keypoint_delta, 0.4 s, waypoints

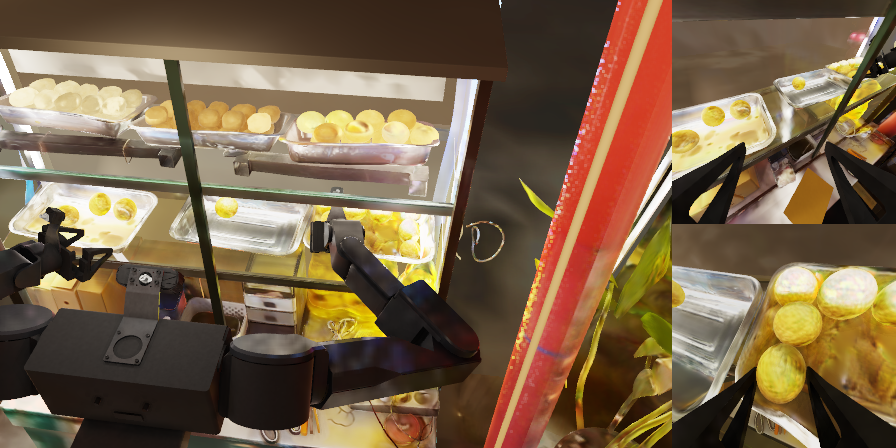R -21 1002 1013, -21 73 65, 98 17 13, 55. L -503 913 912, 56 35 75, 80 0 -60, 89. Camera 1036, 0 69 73, 100 0 0

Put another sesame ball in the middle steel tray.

R494499504505501499493499498 L500500500503500498496500503
